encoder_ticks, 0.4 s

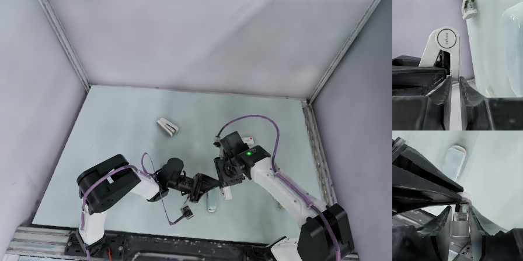R joints 33 85 64 -52 -8 13, 226 -123 121, 18 28 -94, 38 -91 -19, 22. L joints -47 115 41 55 52 114, 227 -103 102, -18 -97 -19, 19 16 -97, 8. Camera -84 -28 938, 54 2 -84, 7 -100 2
2419,3020,2778,1459,1953,2191,22,1516,3358,2509,2675,2644,3349,8

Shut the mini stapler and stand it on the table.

2418,3020,2780,1458,1952,2191,12,1515,3362,2505,2672,2646,3347,0
